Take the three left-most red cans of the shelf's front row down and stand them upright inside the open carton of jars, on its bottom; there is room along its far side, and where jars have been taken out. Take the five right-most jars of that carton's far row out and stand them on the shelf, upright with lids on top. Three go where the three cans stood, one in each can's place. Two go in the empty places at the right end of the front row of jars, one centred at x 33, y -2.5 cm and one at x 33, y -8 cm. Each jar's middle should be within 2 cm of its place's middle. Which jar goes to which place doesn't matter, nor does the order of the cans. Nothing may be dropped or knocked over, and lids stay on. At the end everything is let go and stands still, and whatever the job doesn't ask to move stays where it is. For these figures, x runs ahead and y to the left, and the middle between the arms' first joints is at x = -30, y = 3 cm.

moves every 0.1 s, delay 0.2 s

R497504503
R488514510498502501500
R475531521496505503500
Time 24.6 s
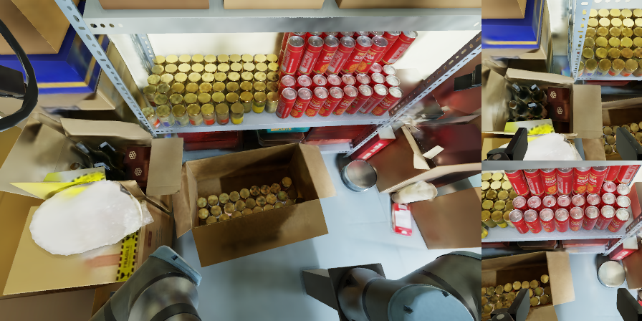C565 R603562315497587549600500506087 L419560301495587549600501510087

R460548529493507504500
R449565532492509505500
R440577529490511504500
R435589523490513504500
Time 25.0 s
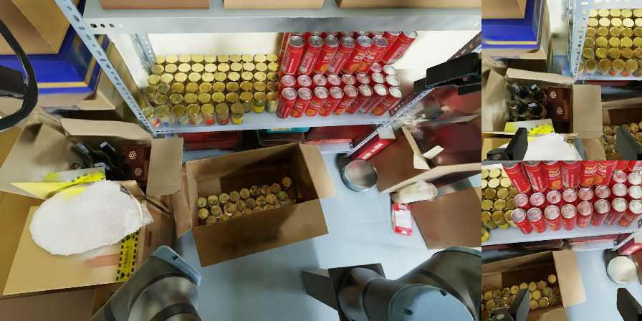C565 R593574322496590544600504500087 L419560301495587549600501510087

R432595513489514502500
R434599502490514501500
R439598491490514500500
R449594482492514499500
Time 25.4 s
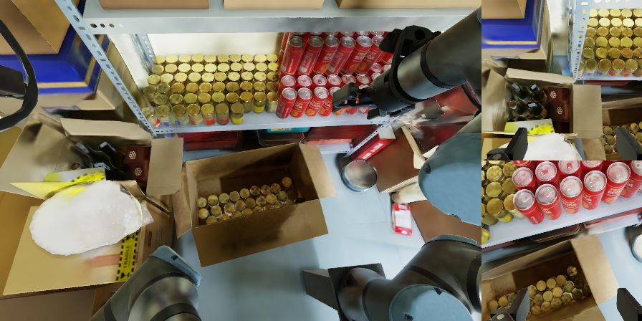C565 R573601330497594534599508485087 L419560301495587549600501510087

R458586476493513498500
R468576473495512497500
R477562475496510497500
R485546479498508498500
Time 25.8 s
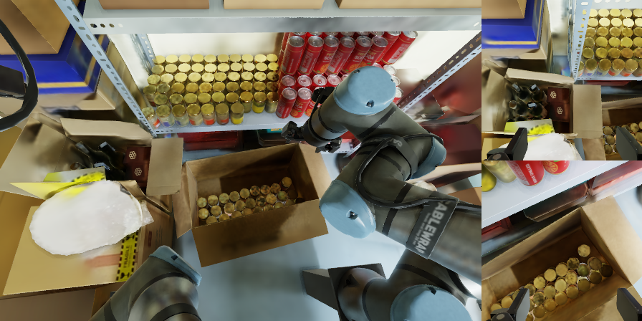C565 R553635325503597523594504467087 L419560301495587549600501510087

R492527487499504498500
R497512493
R499503499
hold
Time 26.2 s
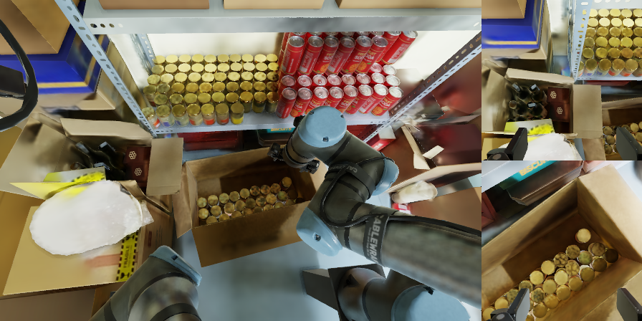C565 R546653317508598519591501458087 L419560301495587549600501510087

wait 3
R499502502
R497510505
R493521510
R491533515502499500500
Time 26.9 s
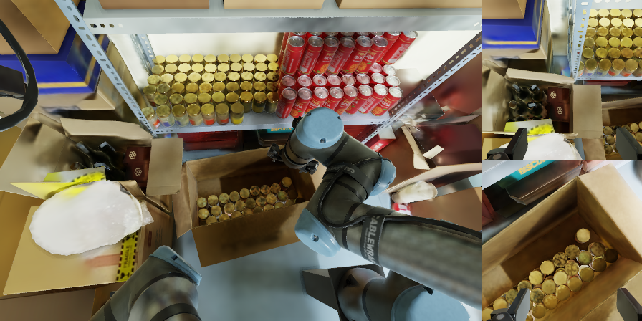C565 R546655317509598519591500458087 L419560301495587549600501510087

R490543518503499499500
R492552519503498499500
R494561518503499498500
R497567517503498499500
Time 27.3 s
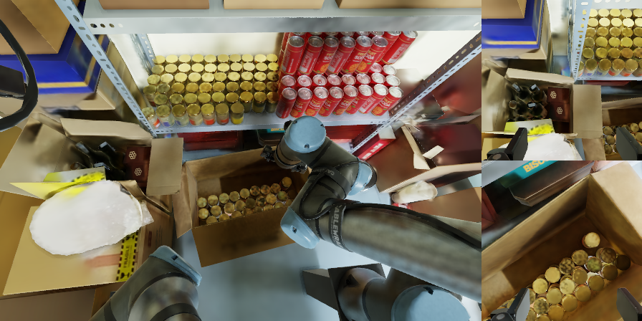C565 R543664321509597521591501459087 L419560301495587549600501510087

R502571514504498498500
R507572510504498498500
R513572506504499498500
R517569501503499498500
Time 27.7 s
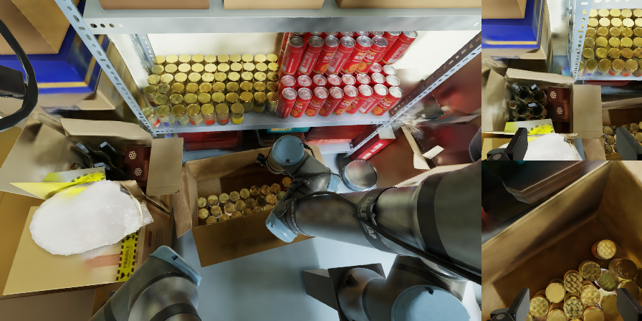C565 R542691328510596526592501461087 L419560301495587549600501510087

R521564498503498498500
R523557494503498498500
R524549493503498499500
R522539492
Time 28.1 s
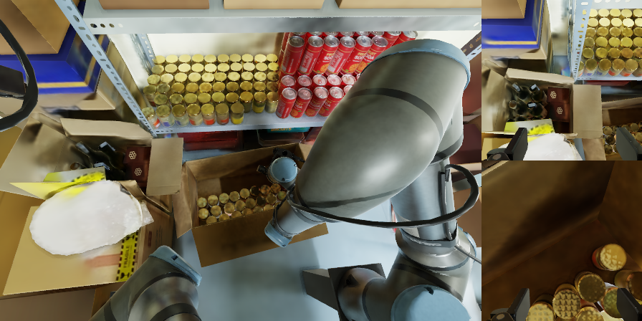C565 R548715328512594531593500463087 L419560301495587549600501510087

R518529493501499499500
R512517495
R506508498
R501502499
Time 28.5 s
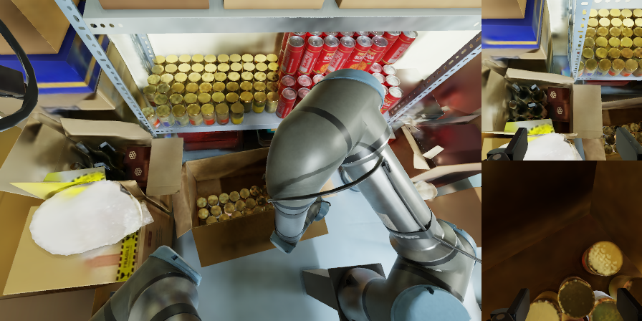C565 R555729326512594533593500464087 L419560301495587549600501510087

hold
hold
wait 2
R501503499500499500474
R501506499500498500474
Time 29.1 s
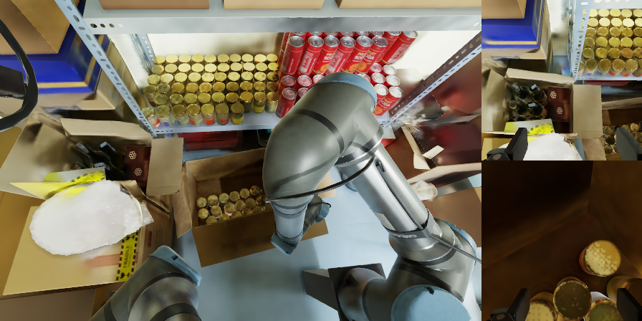C565 R555730325513593533593500464087 L419560301495587549600501510087

R501511499500498500474
R500513500500500500490
R500515500
R500514500
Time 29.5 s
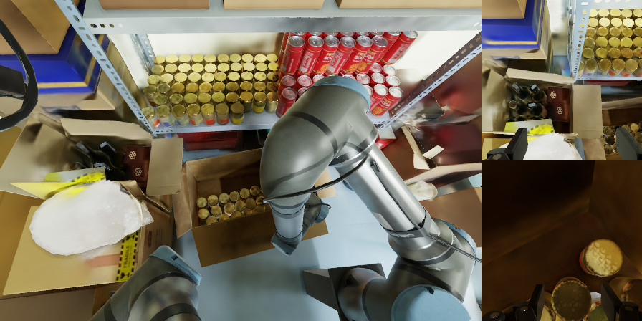C565 R556732325512593533594500466061 L419560301495587549600501510087

R500510500
R500509500
R500509500
R500510500
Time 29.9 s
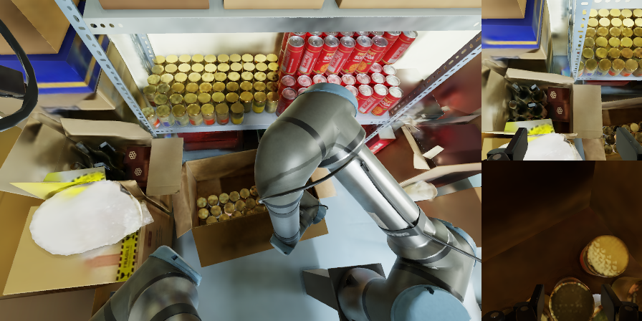C565 R556737325512593533594500465061 L419560301495587549600501510087

R500508500
R500506500
R500504500
hold
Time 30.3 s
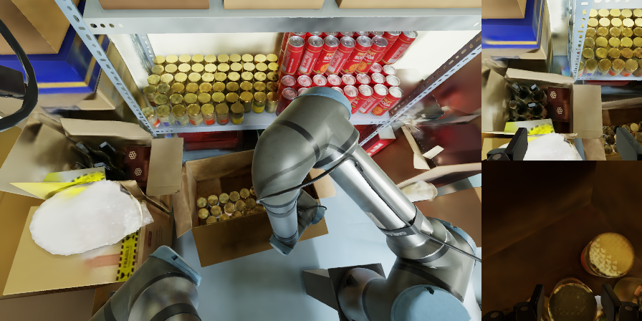C565 R556740325512593533594500465061 L419560301495587549600501510087

R500500500500500500469
R500499500500500500469
R500499500500500500469
R500499500500500500481
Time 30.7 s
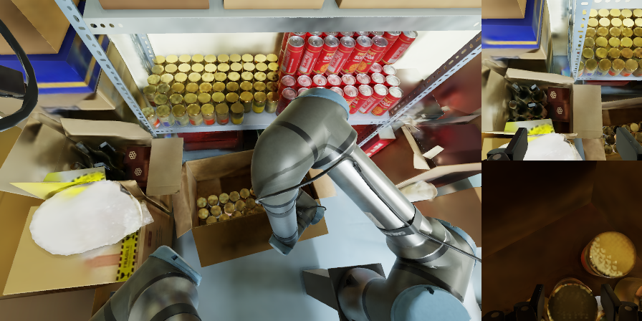C565 R556741325512593533594500465055 L419560301495587549600501510087

R500499500500500500481
R499499500500500500481
R500497503
R500495506
R501493509
R501492510
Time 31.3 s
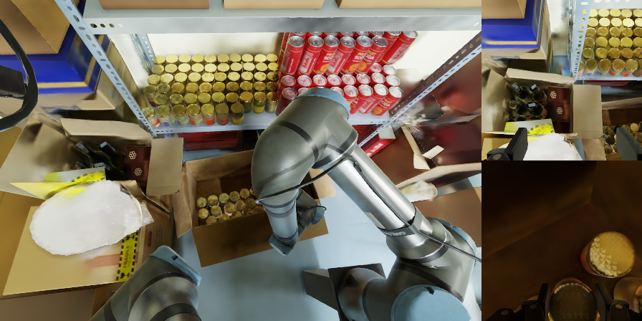C565 R556740325513593533594500465049 L419560301495587549600501510087

R502490510
R502488509
R501492505
R500497502
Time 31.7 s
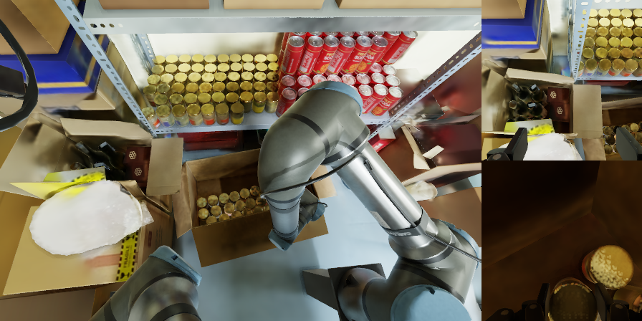C565 R556737329513593533594500465049 L419560301495587549600501510087

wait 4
R499497501
R495488507
R490473515500498500490
R485457524
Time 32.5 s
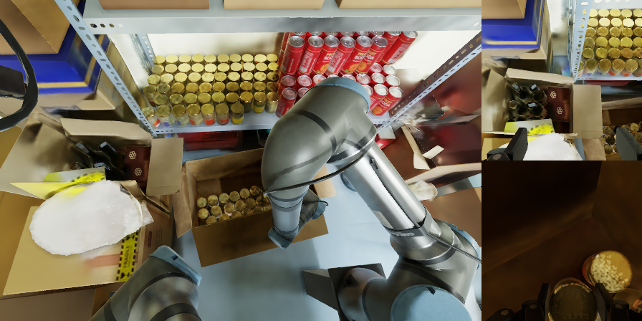C565 R556735330513593533594500465049 L419560301495587549600501510087

R484443528500497500490
R484430530
R488419529501497501490
R493410527501497501490
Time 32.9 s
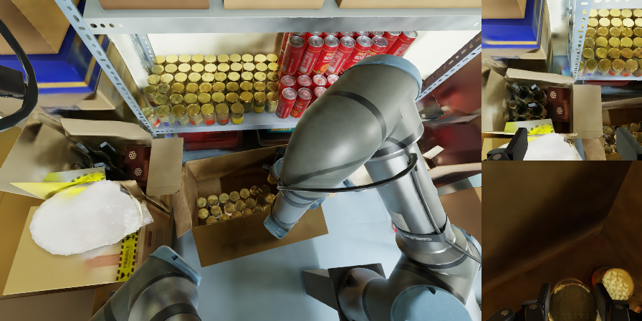C565 R552720337512594533595499468049 L419560301495587549600501510087

R500406521500497501490
R506405515500497500490
R511407508
R516414502501497500490
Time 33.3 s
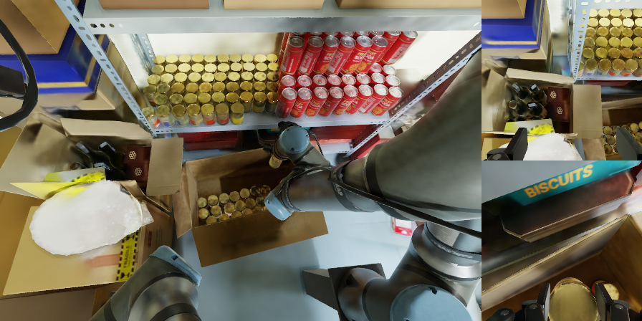C565 R549692346511594534596500471049 L419560301495587549600501510087

R518423498
R518436495501498500490
R515451494
R510470495500499500490
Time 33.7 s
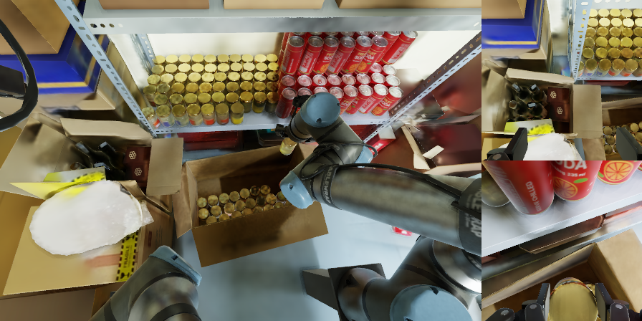C565 R554661347510593534596500474049 L419560301495587549600501510087

R505487498
R501496500
hold
hold
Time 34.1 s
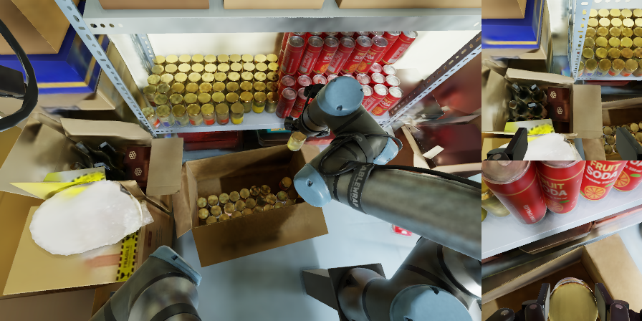C565 R559648345509593534597499475049 L419560301495587549600501510087

hold
R493497508501499501490
R474495528500497501490
R452494550500496500490
R439497563500495499490
R441500559500495500490
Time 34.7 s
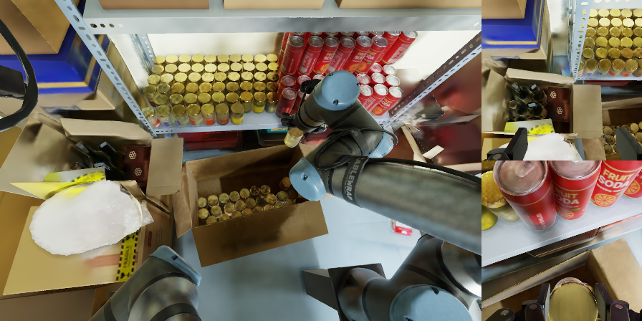C565 R553647351508593535597501477049 L419560301495587549600501510087

R458503543500496500490
R479503520
R495502505
hold
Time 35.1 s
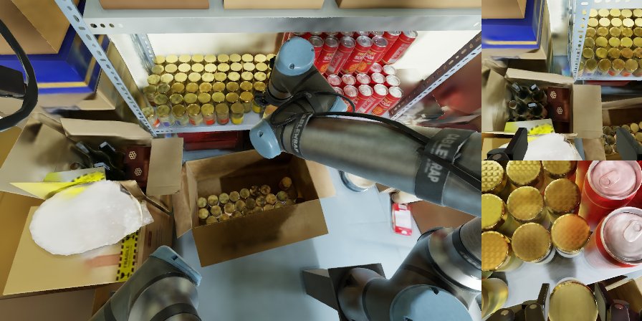C565 R535646370506593535598501482049 L419560301495587549600501510087

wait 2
R499502505
R497504510
R497507513
R498510511
R499509506
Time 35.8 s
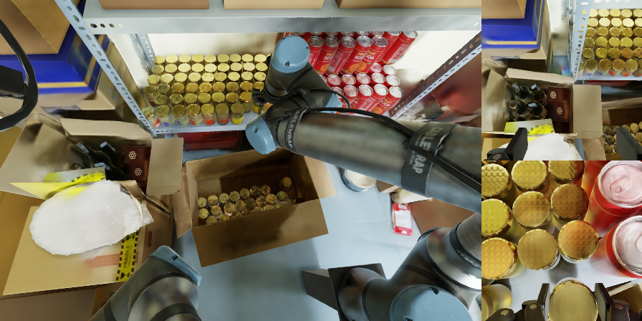C565 R534647372506593535598500482049 L419560301495587549600501510087

R499506503
R500503501
hold
R500500500500500500514
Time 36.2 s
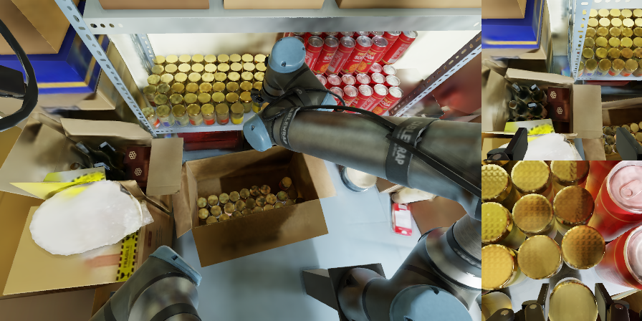C565 R533650375506593535598500482049 L419560301495587549600501510087

R500500500500500500507
R501500500500500500507
hold
R500497500
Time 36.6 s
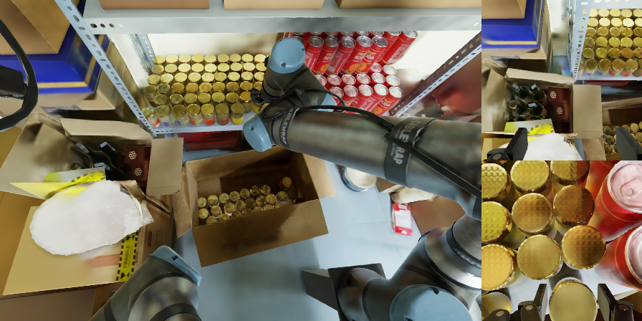C565 R533650375506593535598500482057 L419560301495587549600501510087

R500494500
R500489499
R500485498
R500483496500500500510
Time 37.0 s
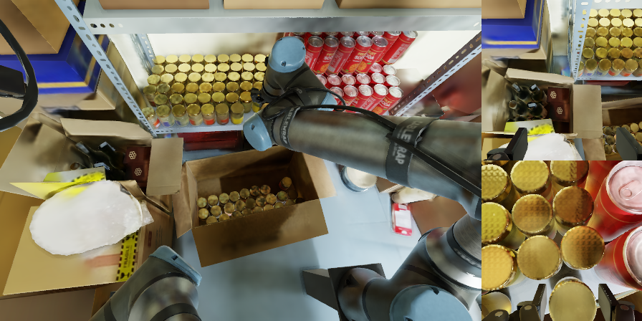C565 R533649375507593535598500482056 L419560301495587549600501510087

R500483495500500500510
R500484492500500500510
R500485491
R500487489
